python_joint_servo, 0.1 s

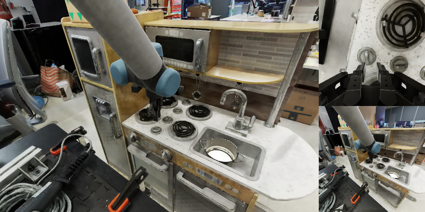R joints -185 -42 98 -147 -90 -114, 649 85 82, 3 1 -100, 94 33 3, 22. Camera 212 -320 516, 63 56 -54, 64 -77 -4
arm.servo_j([-3.221, -0.739, 1.712, -2.569, -1.563, -1.987])
arm.gripper.move(0.022)

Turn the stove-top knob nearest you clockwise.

arm.servo_j([-3.217, -0.718, 1.722, -2.574, -1.572, -2.066])
